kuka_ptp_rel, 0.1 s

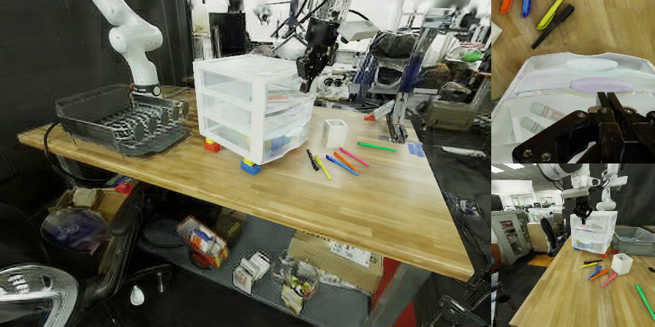R joints 9 24 -5 -101 5 135 -17, 698 70 270, 16 5 -99, -30 95 0, 0. Camera 180 530 445, 74 -39 -54, -46 -89 1

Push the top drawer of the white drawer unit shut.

PTP_REL {A1 -0.01, A2 -2.13, A3 -0.18, A4 -3.71, A5 -0.03, A6 1.89, A7 0.24}
